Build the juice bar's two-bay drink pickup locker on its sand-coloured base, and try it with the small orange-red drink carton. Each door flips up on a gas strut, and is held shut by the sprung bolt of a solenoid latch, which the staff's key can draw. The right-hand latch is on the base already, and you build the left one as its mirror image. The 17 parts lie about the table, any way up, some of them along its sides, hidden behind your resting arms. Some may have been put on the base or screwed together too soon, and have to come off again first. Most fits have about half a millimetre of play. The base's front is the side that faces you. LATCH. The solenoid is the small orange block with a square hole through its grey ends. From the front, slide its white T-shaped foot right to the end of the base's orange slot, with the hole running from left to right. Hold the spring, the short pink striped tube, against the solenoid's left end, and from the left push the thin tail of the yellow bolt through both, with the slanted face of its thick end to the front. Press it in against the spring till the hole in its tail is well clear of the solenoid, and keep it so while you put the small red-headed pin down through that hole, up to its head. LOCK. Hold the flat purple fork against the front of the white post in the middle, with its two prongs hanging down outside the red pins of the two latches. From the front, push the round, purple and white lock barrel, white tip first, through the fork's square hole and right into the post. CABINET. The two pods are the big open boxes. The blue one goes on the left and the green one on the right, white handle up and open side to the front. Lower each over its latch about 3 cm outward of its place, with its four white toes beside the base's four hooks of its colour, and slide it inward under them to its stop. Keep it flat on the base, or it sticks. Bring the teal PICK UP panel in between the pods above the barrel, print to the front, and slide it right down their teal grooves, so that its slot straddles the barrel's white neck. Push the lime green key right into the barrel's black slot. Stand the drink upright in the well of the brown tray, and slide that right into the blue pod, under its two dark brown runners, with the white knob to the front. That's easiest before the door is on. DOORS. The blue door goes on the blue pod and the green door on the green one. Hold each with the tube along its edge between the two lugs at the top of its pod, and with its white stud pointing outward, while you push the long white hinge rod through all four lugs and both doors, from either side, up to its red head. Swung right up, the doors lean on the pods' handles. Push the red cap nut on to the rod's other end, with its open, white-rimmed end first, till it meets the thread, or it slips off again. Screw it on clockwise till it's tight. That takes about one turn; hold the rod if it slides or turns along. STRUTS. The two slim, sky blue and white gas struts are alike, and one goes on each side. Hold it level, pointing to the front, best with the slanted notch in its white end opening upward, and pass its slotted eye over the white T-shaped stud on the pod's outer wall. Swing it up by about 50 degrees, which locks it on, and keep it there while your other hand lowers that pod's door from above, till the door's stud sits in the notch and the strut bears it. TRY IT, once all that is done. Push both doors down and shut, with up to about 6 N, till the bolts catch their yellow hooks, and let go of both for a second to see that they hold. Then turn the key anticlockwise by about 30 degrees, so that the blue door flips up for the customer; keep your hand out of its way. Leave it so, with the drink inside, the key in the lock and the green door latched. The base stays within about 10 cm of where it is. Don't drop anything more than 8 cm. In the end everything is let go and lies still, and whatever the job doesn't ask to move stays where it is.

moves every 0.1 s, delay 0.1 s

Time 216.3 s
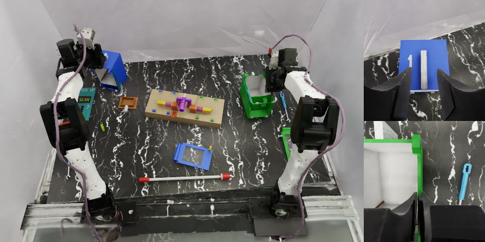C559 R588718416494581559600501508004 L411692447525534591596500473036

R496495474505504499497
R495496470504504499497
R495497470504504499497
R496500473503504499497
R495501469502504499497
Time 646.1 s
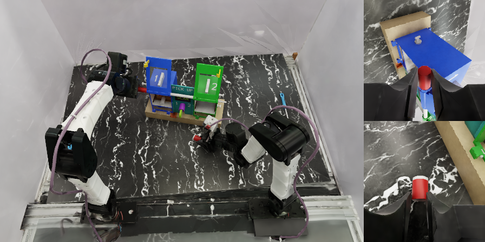C559 R512738369419534547550499587023 L454696402503583556517445582017

R515449495516498494490
R522458491520497489490
R528474486519497485490
R533485483518498482490
R534487483519498482490
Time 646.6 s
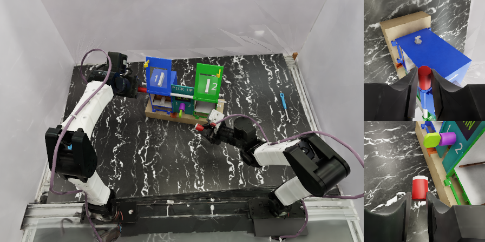C559 R515715369417522551547477586023 L454696402503583556517445582017

R533486484520498482490
R534485487520498482490
R533487488520498481490
R533489488520498481490
R531491488519498481490
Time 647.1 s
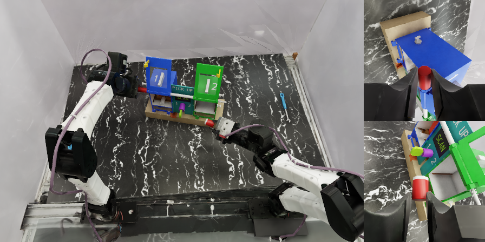C559 R524699365418515556541446574023 L454696402503583556517445582017

R529493488519497481490
R527494490519496481490
R526494492519496482490
R524494495520495483490
R523492497521495483490
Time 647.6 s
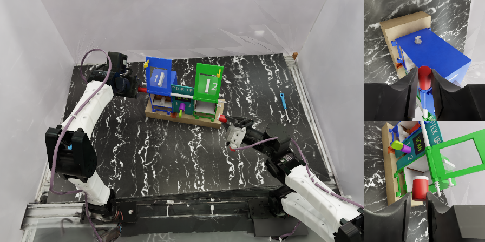C559 R535688363420510559529420552023 L454696402503583556517445582017

R521494501522494484490
R519495503522493484490
R518502510523492485490
R516506515524492486490
R514516522524492487490
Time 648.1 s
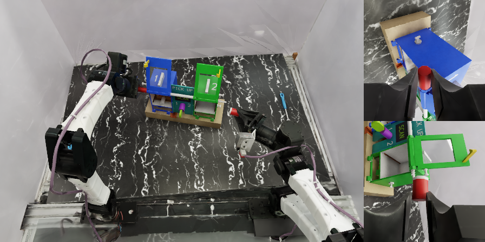C559 R543683366420506559516406530023 L454696402503583556517445582017

R511522522522492488490
R507515515520493491490
R506506511520494493490
R505499507520494494490
R505502507517496495490
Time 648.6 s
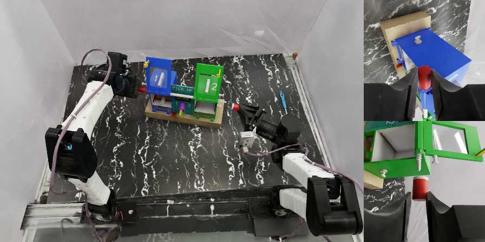C559 R547692377417504555504401513023 L454696402503583556517445582017

R506506506512497495490
R504503502510498496490
R501501500508498497490
R498502500506499497490
R496505501504499498490
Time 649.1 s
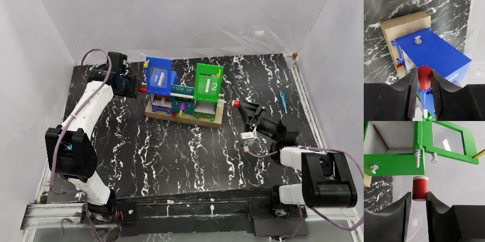C559 R548693380415500553501400502023 L454696402503583556517445582017

R495505502503499498490
R494506503502499498490
R495504502
R498501502
R501500502
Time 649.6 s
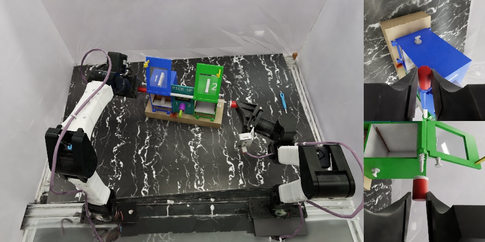C559 R546695380414500551500400501023 L454696402503583556517445582017

R502500502
R502500502
R502501502
R502501502
R501502501
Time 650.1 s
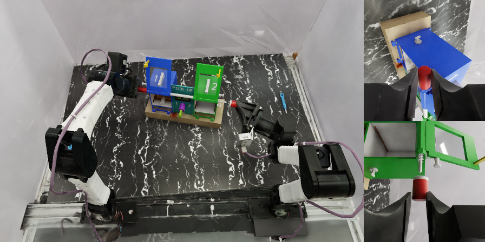C559 R546694381414500552499400499023 L454696402503583556517445582017

R501502501
R501502500
R500502500
R500502500
hold
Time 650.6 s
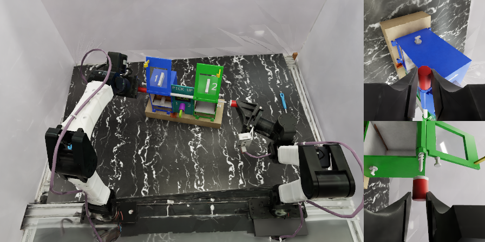C559 R546694381415500552499400499023 L454696402503583556517445582017

hold
hold
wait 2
R498499500
R497499501
R495499501
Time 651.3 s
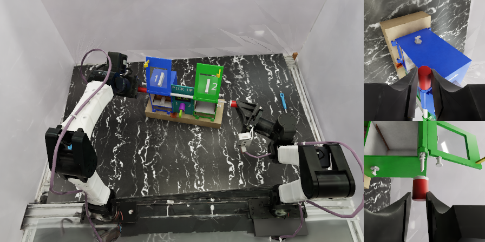C559 R546695381415501552499400500023 L454696402503583556517445582017

R494499501
R494500501501501500490
R494500502
R496501502
R498501502
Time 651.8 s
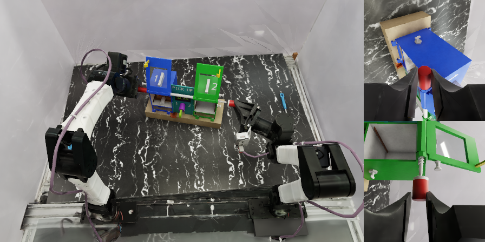C559 R544694381415501552499400499023 L454696402503583556517445582017

R500501501
hold
hold
hold
hold
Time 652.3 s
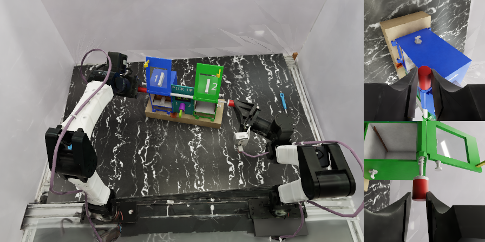C559 R544695382415501553499400500023 L454696402503583556517445582017

hold
hold
hold
hold
hold
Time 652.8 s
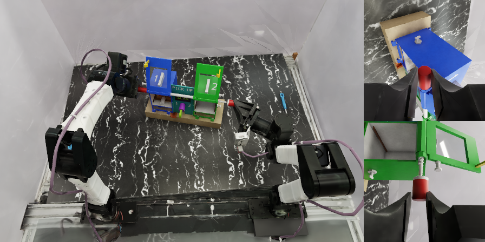C559 R544694382415500553499400498023 L454696402503583556517445582017

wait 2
R498501500
R497501500
R496501501
R496501502
R497501503
R497500503
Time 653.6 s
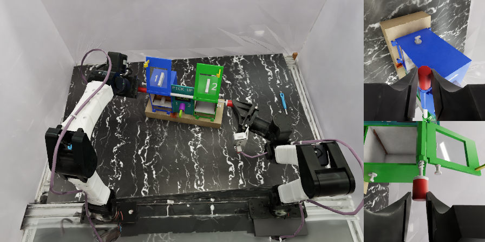C559 R542694381415500552499400499023 L454696402503583556517445582017

R497499503
R496498503
R495498503
R494498503
R496498502
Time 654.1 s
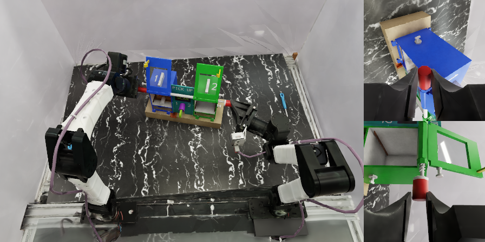C559 R541695382415501553499400499023 L454696402503583556517445582017

R498498502
R499498501
R499498501
R499498501
R499498501
R499498501
hold
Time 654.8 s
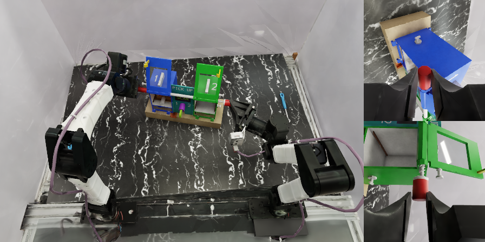C559 R540695382416500554499400499023 L454696402503583556517445582017

hold
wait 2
R496500501
R493500501
R491500502
R491500502
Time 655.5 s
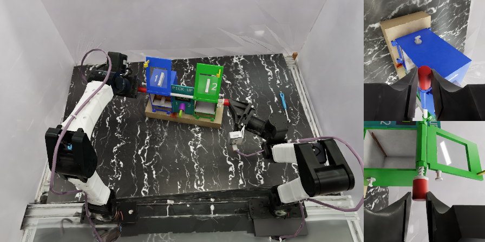C559 R539694383415501553499400499023 L454696402503583556517445582017

R493500502
R493500502
R493500502
R493500501
R492500501
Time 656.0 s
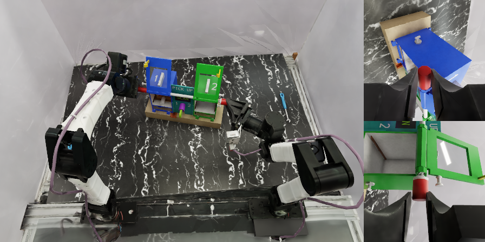C559 R537694383416501554499400499023 L454696402503583556517445582017

R492500500
R492500500
R493500500
R493500500
R493501500
R493501500
R493500500
R493500500
R493501500
R493501500
R493501500
R493500500
R493500500491499502490 L503500499508501498490
R493500500484499504490 L504499500515501496490
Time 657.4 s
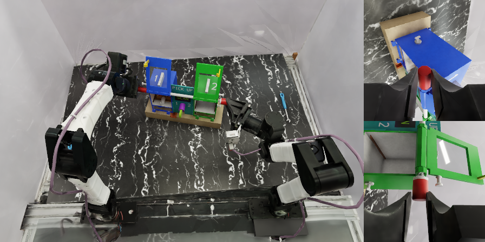C559 R537694384416500554498400498023 L454696402503583556517445581017

R494500500477499505490 L505499500522502494490
R495500501473500507490 L506498501524502494490
R495500501471499507490 L506498501525502494490
R495500501471499508490 L506498500525503494490
R495500501470499508490 L506498500525503494490
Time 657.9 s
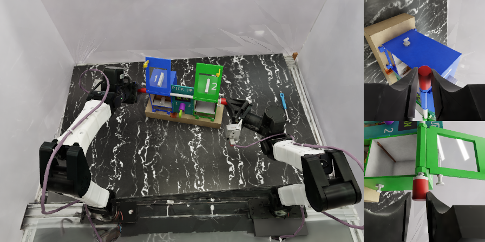C559 R537694384416510554503402521023 L454695402507566575513425564017

R495500501470499508490 L505498500525502494490
R495500501470499508490 L505498500525502494490
R495500501471500507490 L505497500526503494490
R496500501472500507490 L505497500526503494490
R496500501472500507490 L505497499526503494490
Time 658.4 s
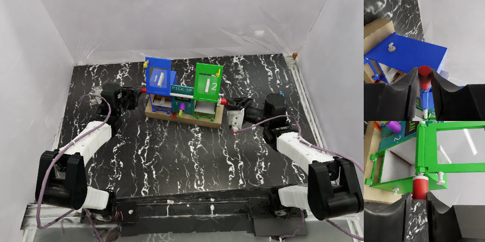C559 R537694384415522548510417555023 L454695402510537593507407536017

R496500501473500508490 L505497499527503494490
R496500501473499508490 L505497499527503494490
R496500501473499508490 L505497499521503495490
R496500501473499508490 L505498498513503497490
R496500501474499508490 L505499497507503498490
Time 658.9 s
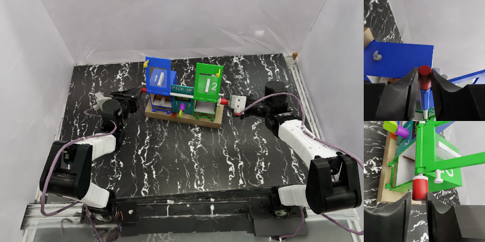C559 R536693384414531541515438577023 L454694403511512599503401512017

R496500501475499508490 L505500497504503499490
R496500501475499508490 L505500497504503499490
R496500501475499507490 L505500497503503499490
R496500501475499507490 L505500497503503499490
R496500501475499507490 L505500497503503499490
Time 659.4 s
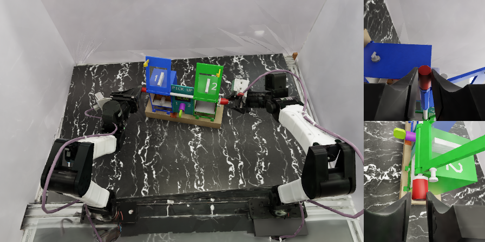C559 R536693384412536530519468593023 L454694403511510599503401510017

R496501501475499508490 L505501497503503499490
R496501501476499508490 L505501497503503499490
R496501501476499508490 L505500497503503499490
R496501501476499508490 L505500497503503499490
R496501501475499508490 L505500497503503499490
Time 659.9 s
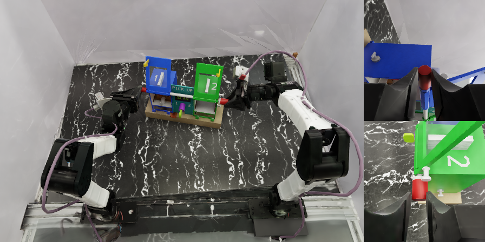C559 R536693385410539518521503598023 L454694403511510599503401510017

R496501501476499509490 L505501497503503499490
R496501501476499509490 L505501497503503499490
R496501501476499509490 L505500497503503499490
R497501501475499509490 L505501497503503499490
R497501501475499509490 L505500497503503499490
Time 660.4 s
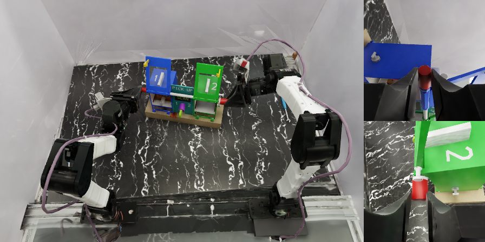C559 R536693385407537508521532592023 L454694403511510599503401510017

R497501501476499509490 L505500497503503499490
R497501501476499509490 L505500497503503499490
R497501501476499509490 L505500497503503499490
R497501501476499510490 L505501497503503499490
R497501501484500508490 L505500497503503499490
